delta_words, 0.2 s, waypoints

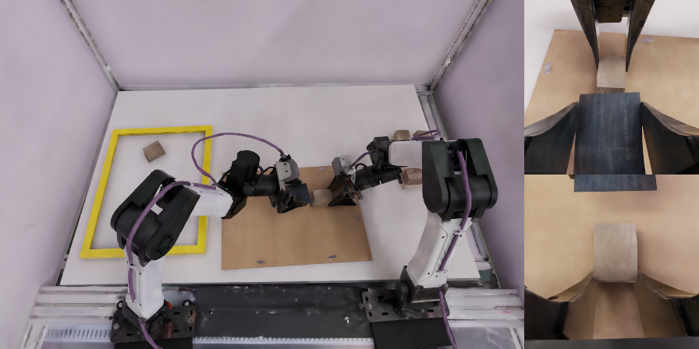R 178 832 415, -88 46 -12, -13 1 99, 39. L 87 782 406, 96 25 13, 14 -1 -99, 65. Camera 856, -2 86 51, 100 3 0

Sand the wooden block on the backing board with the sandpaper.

R right 0 tipaway 0 close 39 L right 36 down 2 away 5 ccw 2 close 41
